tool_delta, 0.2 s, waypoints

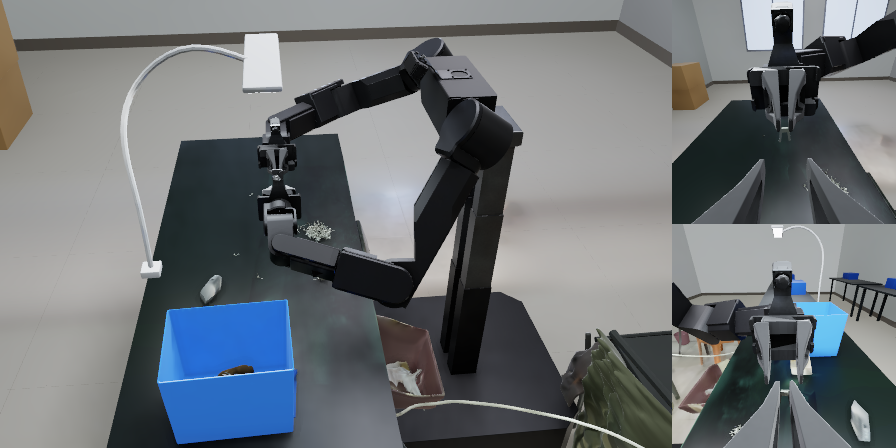R -148 794 1389, 9 4 -99, -100 0 -9, 7. L -142 813 1339, -10 3 99, 100 0 10, 32. Camera 1056, 0 56 83, 100 0 0

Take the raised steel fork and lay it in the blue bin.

R500500500500500500497 L499500505500500500501
